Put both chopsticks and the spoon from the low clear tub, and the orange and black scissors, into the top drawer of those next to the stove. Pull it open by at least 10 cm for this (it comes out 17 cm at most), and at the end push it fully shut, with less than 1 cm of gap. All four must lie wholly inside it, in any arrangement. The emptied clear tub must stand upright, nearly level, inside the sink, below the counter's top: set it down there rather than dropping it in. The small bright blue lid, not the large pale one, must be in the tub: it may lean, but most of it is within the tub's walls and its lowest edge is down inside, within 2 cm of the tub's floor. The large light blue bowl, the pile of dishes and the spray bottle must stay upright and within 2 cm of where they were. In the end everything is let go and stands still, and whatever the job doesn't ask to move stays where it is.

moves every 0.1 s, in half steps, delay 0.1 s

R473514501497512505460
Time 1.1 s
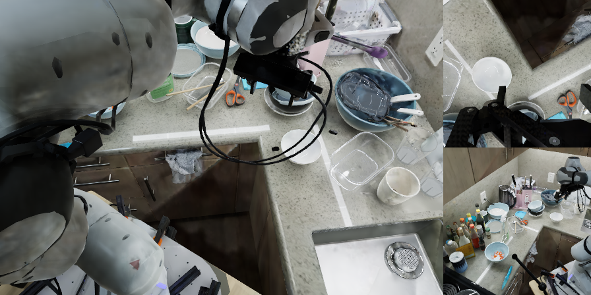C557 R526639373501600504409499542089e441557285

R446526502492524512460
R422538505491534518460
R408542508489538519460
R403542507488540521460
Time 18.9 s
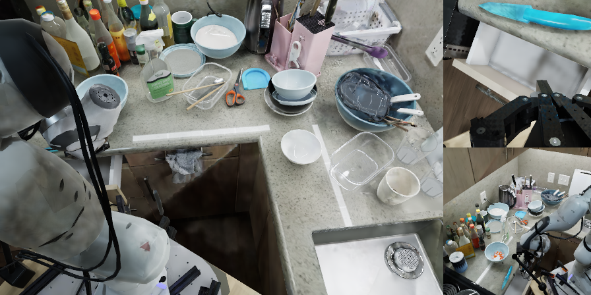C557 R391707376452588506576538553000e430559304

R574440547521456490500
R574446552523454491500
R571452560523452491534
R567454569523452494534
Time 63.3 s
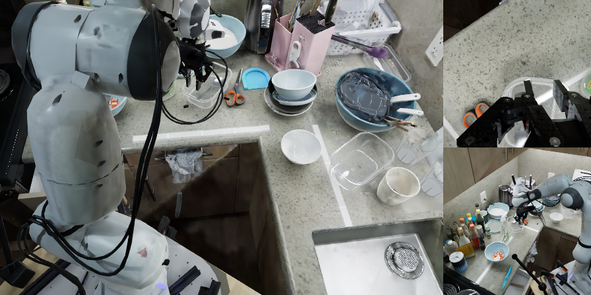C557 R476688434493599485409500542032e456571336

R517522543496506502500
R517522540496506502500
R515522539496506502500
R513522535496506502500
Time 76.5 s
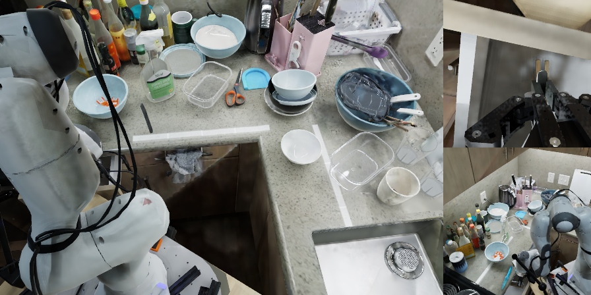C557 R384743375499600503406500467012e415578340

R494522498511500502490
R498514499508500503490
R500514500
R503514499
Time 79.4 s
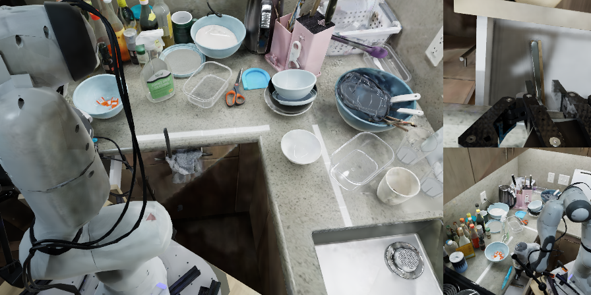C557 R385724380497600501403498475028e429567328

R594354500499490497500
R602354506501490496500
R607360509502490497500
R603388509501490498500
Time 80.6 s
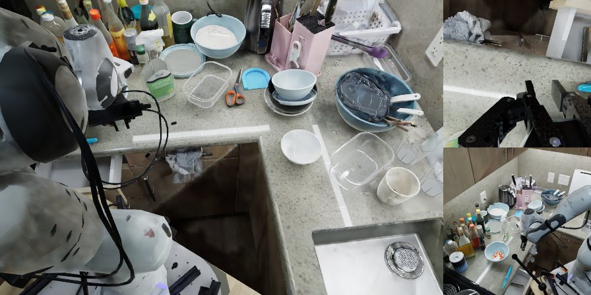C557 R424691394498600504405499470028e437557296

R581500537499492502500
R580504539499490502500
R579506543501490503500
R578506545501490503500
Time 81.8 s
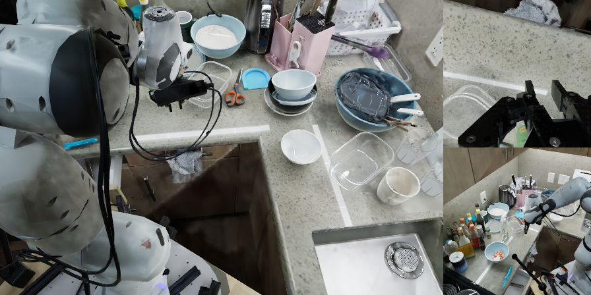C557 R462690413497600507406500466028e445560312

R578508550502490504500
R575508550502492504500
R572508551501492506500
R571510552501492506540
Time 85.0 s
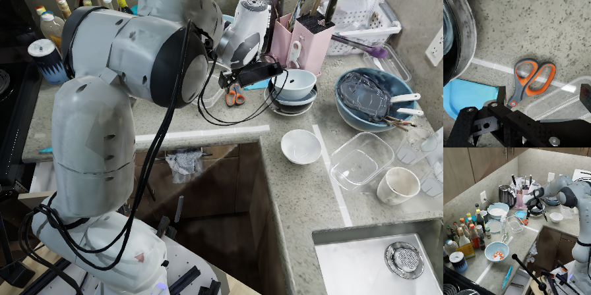C557 R512699439495599513409501458089e466577340

hold
hold
hold
hold
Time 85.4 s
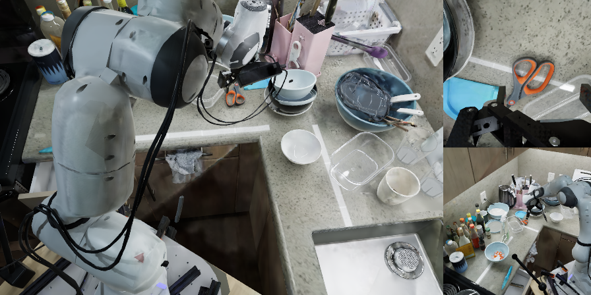C557 R511699439494599513409500458089e466577340

R500526507498498499500
R498550513496498499500
R499572519494496498500
R502578523495496497500
R506566523496496495500
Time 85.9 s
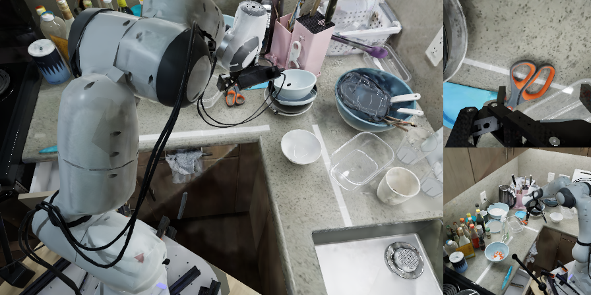C557 R510705440493599510410498457089e467579343

R507554522500498493500
R508542517500498493500
R506534513501498491500
R505526511501498491500
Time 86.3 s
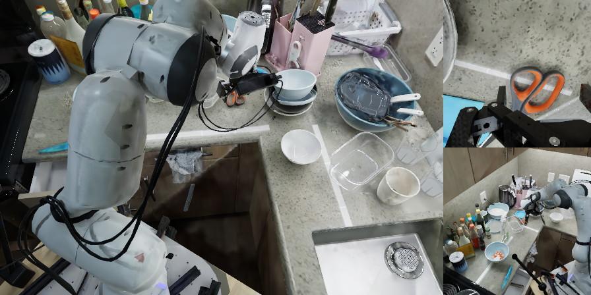C557 R510713441492599509410497457089e469584347

R506520509501498491500
R506516506500498493500
R507516507500498493500
R507516507502498494500
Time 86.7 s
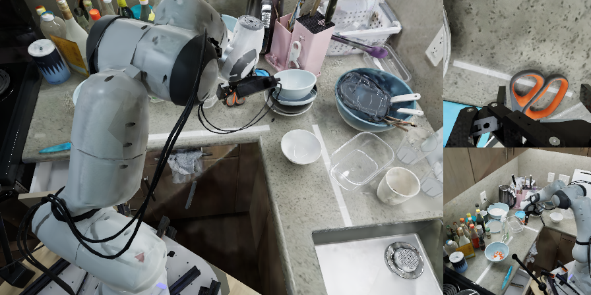C557 R510716442492599509410497457089e469586349

R507518507503498492500
R506516506503498492500
R504512505502498494500
R503510502502498494500
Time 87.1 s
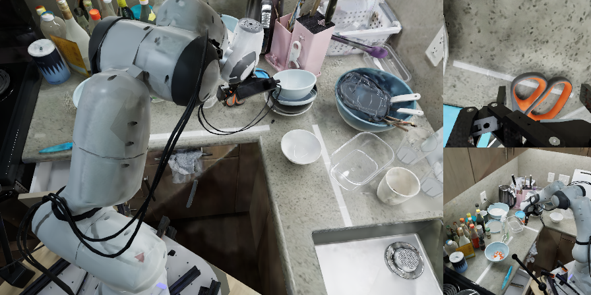C557 R510718442492599509410497457089e470587349

R503508502502498494500
R505506503502498494500
R505504503502498494500
R505504503502498494500
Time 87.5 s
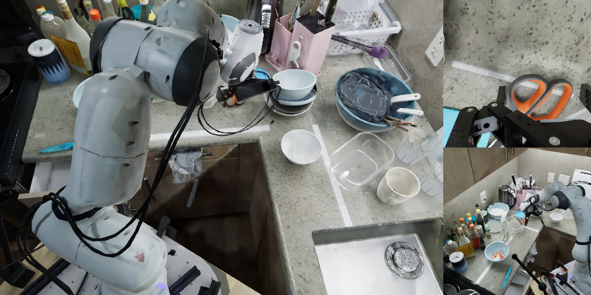C557 R509719442492599509410497457089e470588350

R505502503502498494500
R505502503502498494500
R504502501502498494500
R503502499
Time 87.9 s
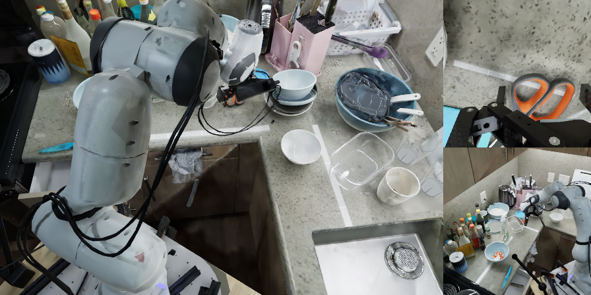C557 R510719442493599509410498456089e470588350

hold
R499502494
R499500494
R501500496
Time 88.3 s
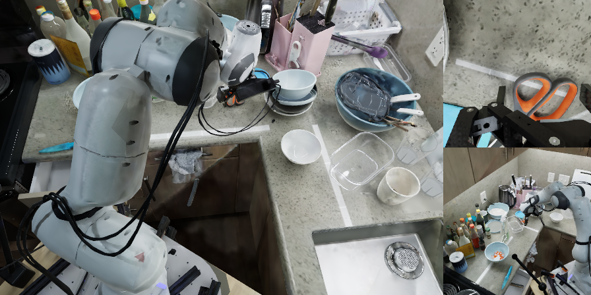C557 R510720443495599510411500455089e470588350

R501498496
R502496497
R502496497
R501496498
R499496497
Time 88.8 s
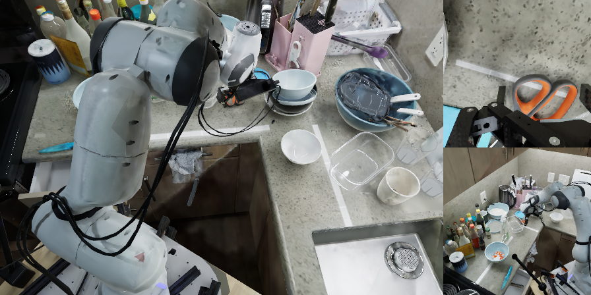C557 R510720442495599510410500455089e470588350

R498496499
R498496499
R499496497
R499496497
R499496497
hold
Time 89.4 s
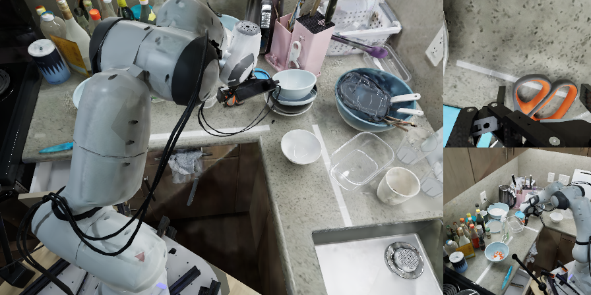C557 R510720442495599510410500456089e469588350

hold
hold
hold
hold
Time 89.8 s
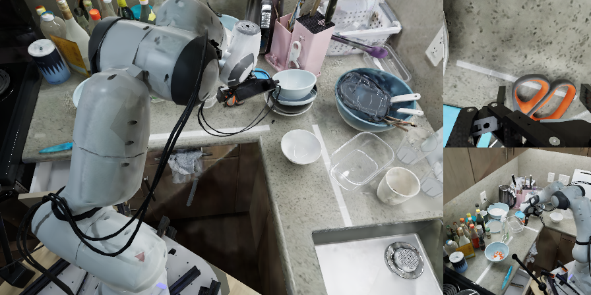C557 R510720442495599510410500456089e469587350

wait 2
R500500500500500500460
R500500500500500500460
R500500500500500500460
R500500500500500500460
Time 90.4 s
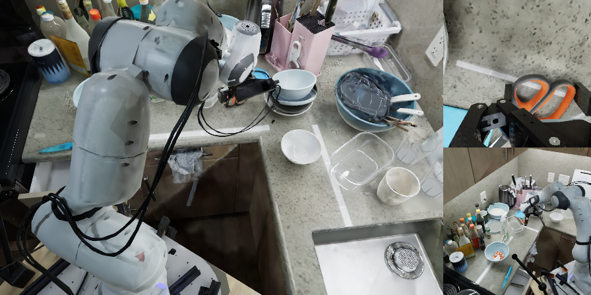C557 R510720442495599510410500456072e469587350

R500502500500500500460
R500502500500500500460
R501500503500500500460
R501500503
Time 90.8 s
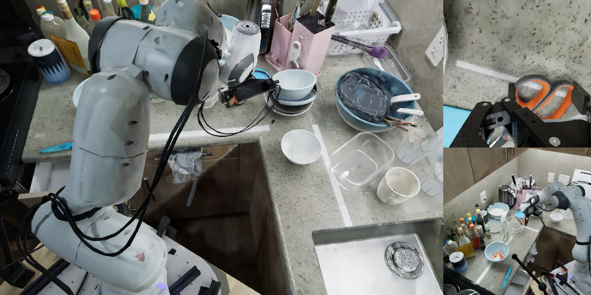C557 R510719442495599510410500456068e469586349

R501500503
R501500503
R501500503
R503474495
R505446489
R504410476
R502386461
R498370446
R495368436
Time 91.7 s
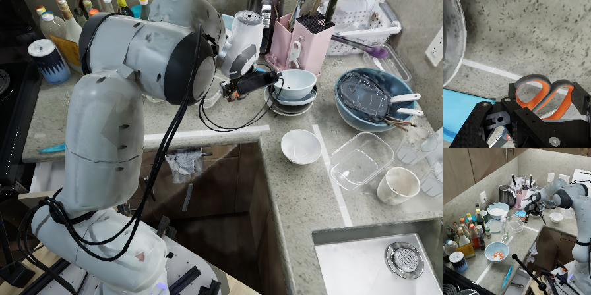C557 R512709441496599510410501456068e467582345

R492406447
R491446460
R492480473
R492500483
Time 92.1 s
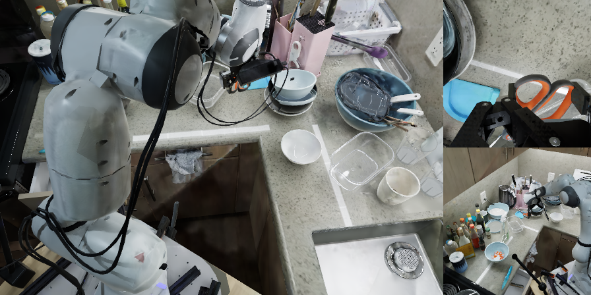C557 R511694436496599511410501456068e464574337

R496504488
R499500494
R501496498
R502494501
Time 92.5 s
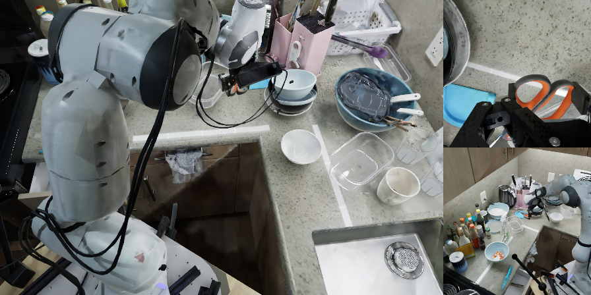C557 R511695434496599509410500456068e464573336

R501494503
R498494503
R498496503
R498498503
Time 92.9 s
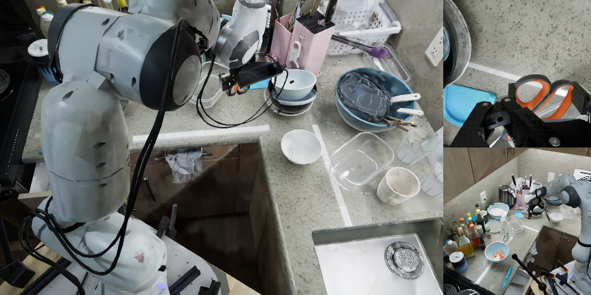C557 R511695433495599510410500456068e464573336

hold
hold
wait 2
R483498479496494502490
R463494458492490504490
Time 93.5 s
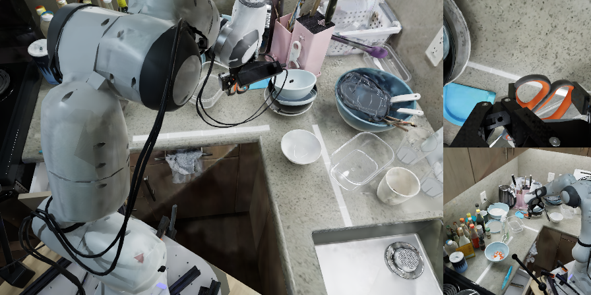C557 R510695433495599509411499455068e463572335

R446490437490486508490
R436486423490484508490
R431484415490482508490
R431482413490482508490
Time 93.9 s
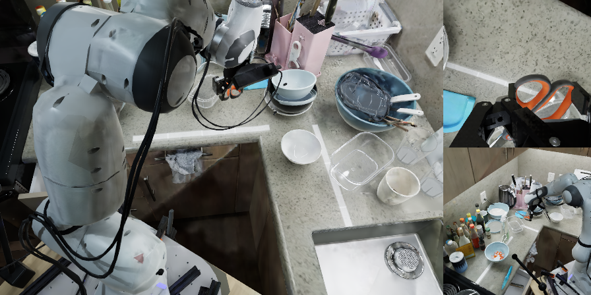C557 R504694426491600503414494449068e462570332

R431482413490484508490
R431484413490484508490
R433484414490484508490
R433486414490482508490
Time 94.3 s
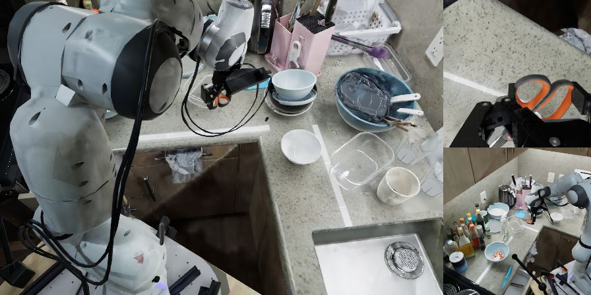C557 R494692415486599496420486442068e458566325

R434484415490482508490
R434484415490484508490
R433484417490484508490
R433484417492484509490
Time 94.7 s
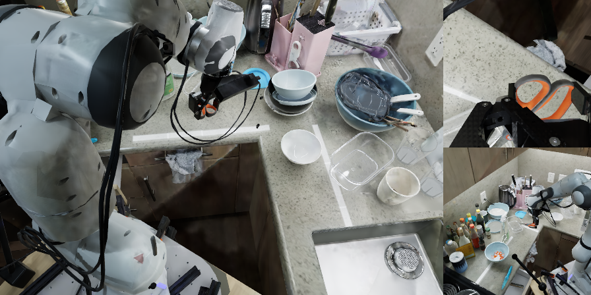C557 R484690403482598488426478436068e453562319

R434484419493482507490
R434484419493484507490
R431484420493484507490
R430484422492484509490
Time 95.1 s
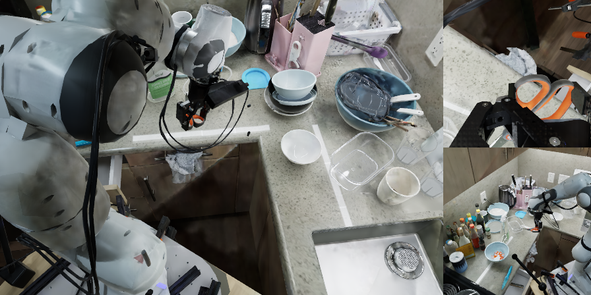C557 R475688392479596479434471431068e449560312

R429484423492484509490
R428484425493484510490
R426486427493484510490
R424486427493484510490
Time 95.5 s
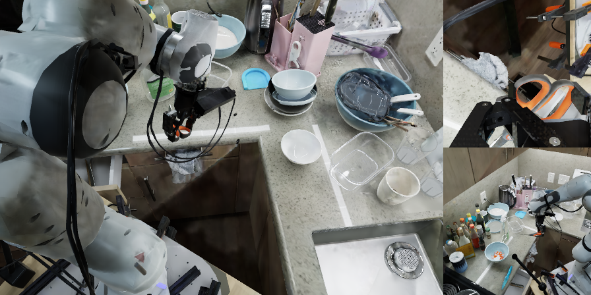C557 R465687380478593471442463428068e445558306

R421488430495484511490
R418490433495484511490
R416492434492484502490
R415494436489482491490
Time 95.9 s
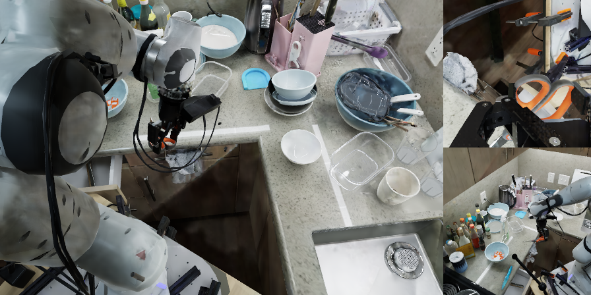C557 R455685369478590462451456425068e441557300

R414496438488480478490
R418498440485478468490
R420502439484478463490
R423504443485478461490
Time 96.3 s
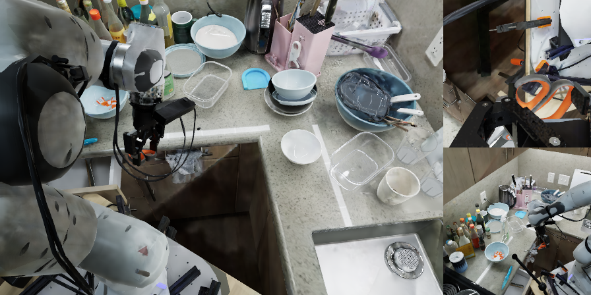C557 R443685360491587452456453423068e436557294

R426506445485478461490
R426508448484478463490
R426514455482478462490
R424524463481476461490
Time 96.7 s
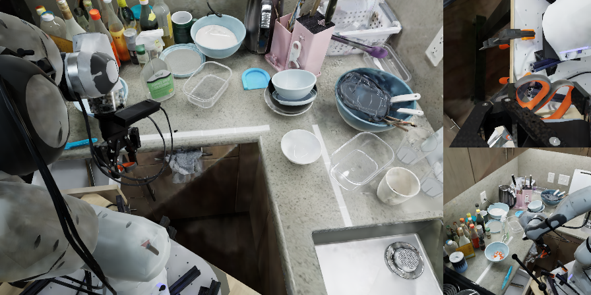C557 R430686349518581444458455421068e432558294

R420542480487488472490
R416556496496502485490
R422572515504514498490
R429584530509520504490
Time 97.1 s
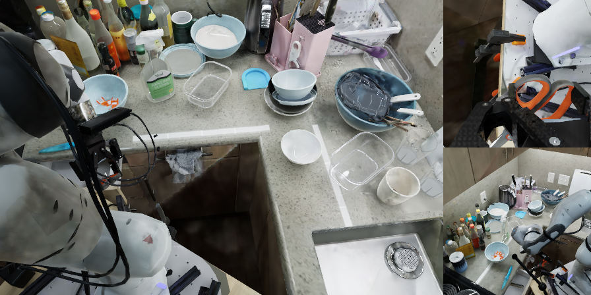C557 R422691345532575443458457420068e431558300

R432590536512524508490
R431592538513526509490
R428588543516530508490
R427586547517534507490
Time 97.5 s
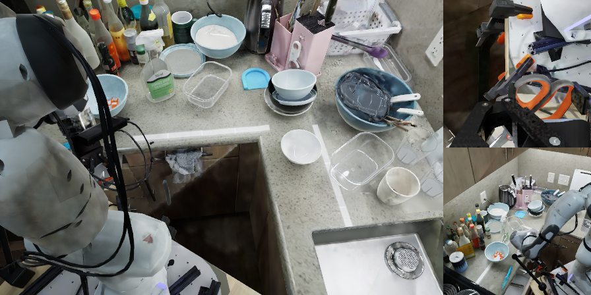C557 R413704349524581446451461422068e433560313

R424580555521540504490
R424574560525546502490
R425572565528550502490
R425568565528552502490
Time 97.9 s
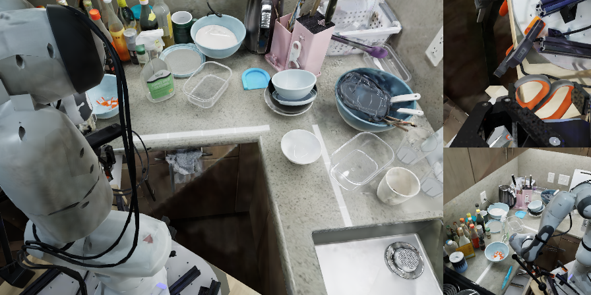C557 R406713355515586452440469426068e434563321

R425568565529552500490
R425568565527552499490
R428568565527552499490
R428570565527552499490
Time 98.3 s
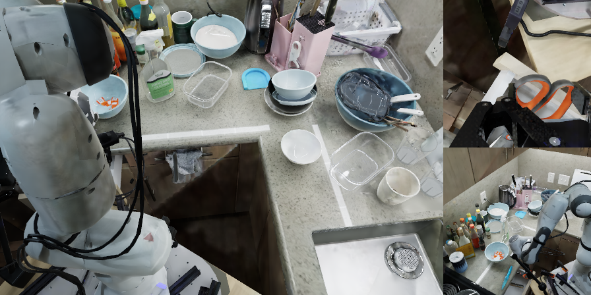C557 R397721364504593464424479438068e435566329

R431572560532548500490
R433576554536544497490
R437578540538538497490
R444574525539532495490
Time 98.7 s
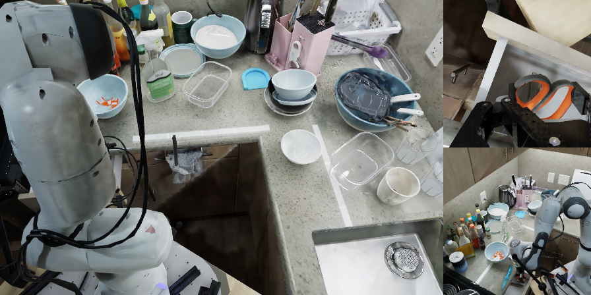C557 R387731374499598483411491454068e430571336

R457562514534524496490e402536514
R469554506527518499490
R480544508522514503490
R489540509521512504490
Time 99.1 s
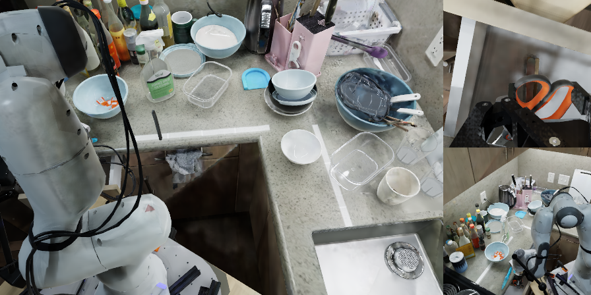C557 R380739375499600498408498461068e418576339

R496536509517512504490
R498534506514510504490
R498530506514508504490
R499522504511508502490
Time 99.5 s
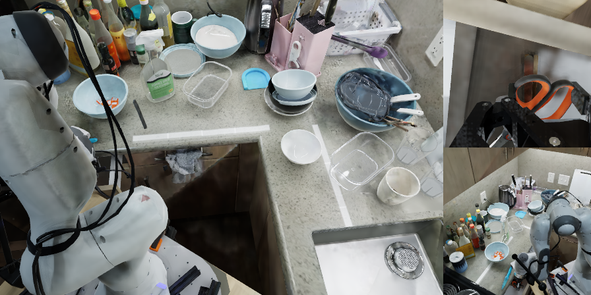C557 R379743376498600504407499463068e411579339

R502522504508506503490
R502520504506506502490
R504518505503506502490
R504516505503506502490
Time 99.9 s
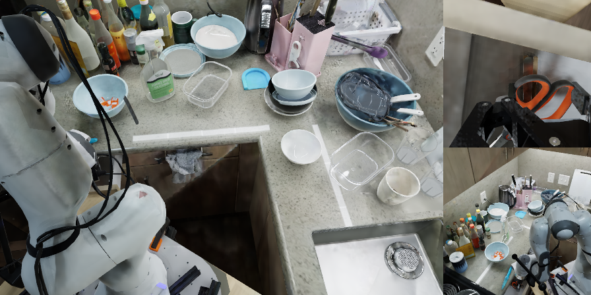C557 R379745376497600506407499464068e407581339

R503512507503506502521
R502510508503506502521
R502508508504506501521
R502508508504506501513
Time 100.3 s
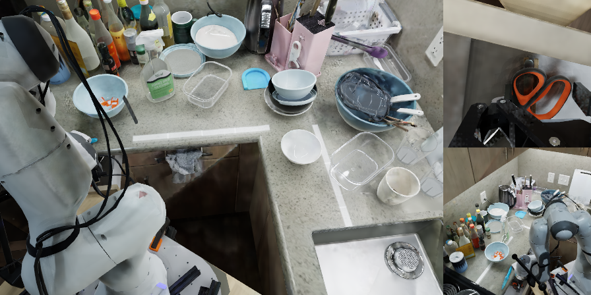C557 R379746376496600507407499464084e407582339

R503510507
R501508503
R499506502
hold
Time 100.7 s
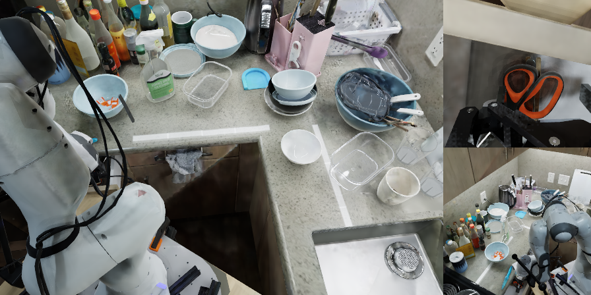C557 R380747376496600508406499466089e405583339

hold
hold
hold
hold
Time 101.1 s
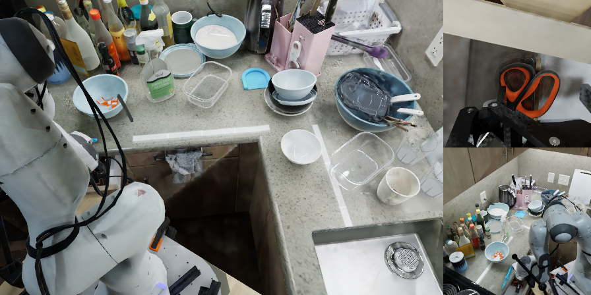C557 R379747376496600509406500466089e405583339

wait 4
R506462492492508509500
R507452490491510511500
R514406486483518518500
R518374476481512521500
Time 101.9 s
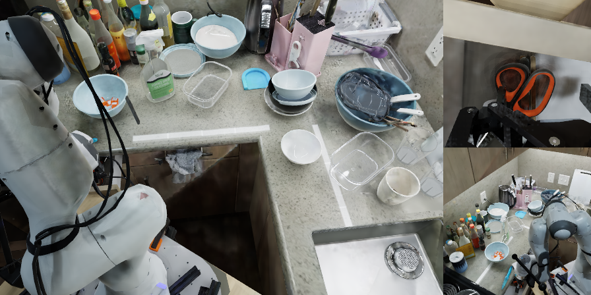C557 R378746376493600506405495470089e410582341

R521350466483504522500e704400437
R518350452488482518460e681404414
R517358439494462516460e652412395
R512388417499446512460e615428401
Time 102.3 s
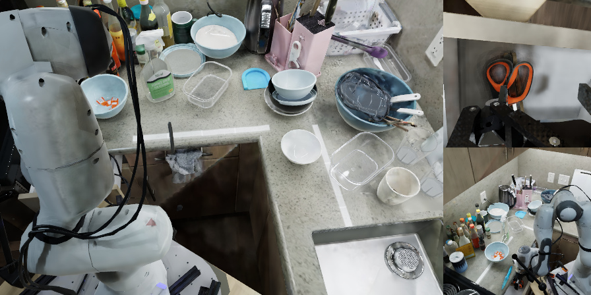C557 R375730373480598497405480474075e433573340

R507416399503436509460e585444413
R506448386507430507460e557460432
R507474382508430506460
R506494386507434504460
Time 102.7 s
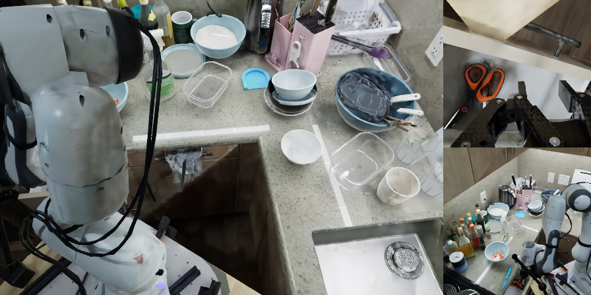C557 R372721362474596492416474452041e444568334

R501502397508440506464
R493504406509442508474
R484506410507442512484
R477526427507452512494
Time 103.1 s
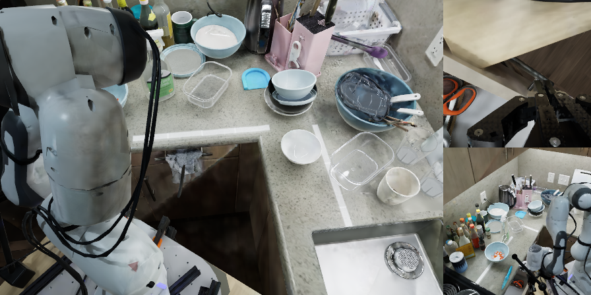C557 R371721346475596486434473430003e445568332

R473546443507462512500
R471568468508474510500
R472582484509482508500
R469592499508486506500
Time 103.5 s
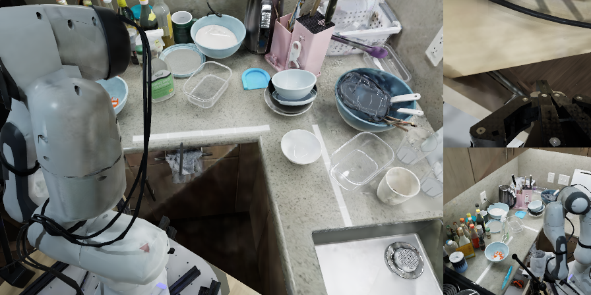C557 R367727338472595484448472419000e436572338

R467598507508490506500
R473574511505492503500
R483550515502494504500
R491526520502496504500
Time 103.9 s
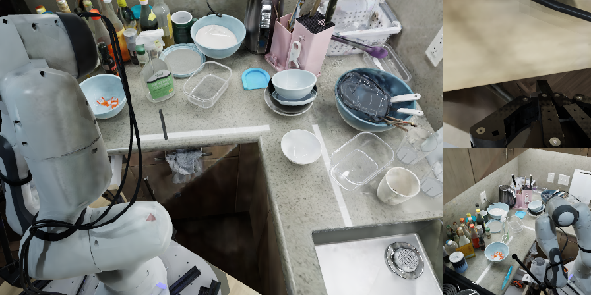C557 R363739337472595486451473417000e421580346

R496510524503496502500
R498502542503502507500
R500498558502508508500
R505496571501514510500
